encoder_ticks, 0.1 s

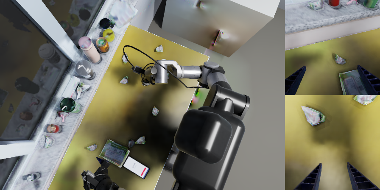R joints -16 -37 13 -110 -30 84 -66, 393 -277 71, 40 2 -91, 6 -100 1, 51. L joints -2 29 22 -125 46 74 101, 435 318 223, 77 -21 -61, -26 -97 1, 103. Camera 253 53 1429, 7 -16 -98, -91 -41 0
1863,1626,2198,796,1711,3002,1292,51,2020,2376,2303,624,2575,2888,3199,103

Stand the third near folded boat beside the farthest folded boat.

1915,1595,2178,753,1685,2996,1272,50,2020,2376,2303,624,2575,2888,3199,103
